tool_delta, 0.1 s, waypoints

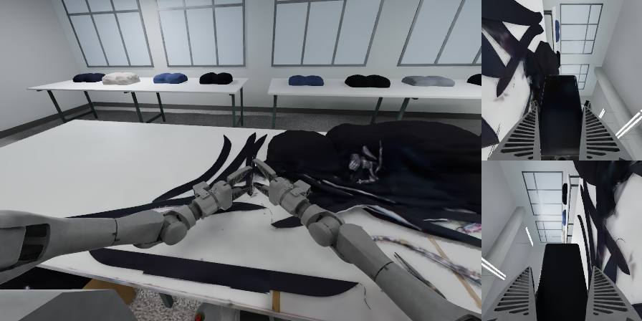R 53 456 649, -56 0 83, 1 100 1, 106. L 21 458 619, 72 0 69, 0 -100 0, 78. Base. Camera 593, -1 52 85, 100 2 0

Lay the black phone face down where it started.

R500500500499499500499 L500499500501500500489 B500500500
